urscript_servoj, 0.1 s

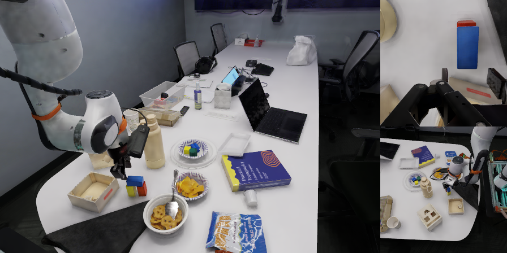R joints -7 22 12 -149 -11 179 -96, 448 77 124, 12 8 -99, -93 -35 -14, 54. Camera 36 -407 677, 76 38 -53, 42 -91 -4
servoj([-0.1155, 0.3856, 0.2064, -2.6089, -0.1956, 3.1222, -1.6826])
rq_move(99)

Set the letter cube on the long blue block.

servoj([0.0367, 0.2880, 0.1522, -2.6536, -0.1109, 3.0290, -1.3648])
rq_move(122)
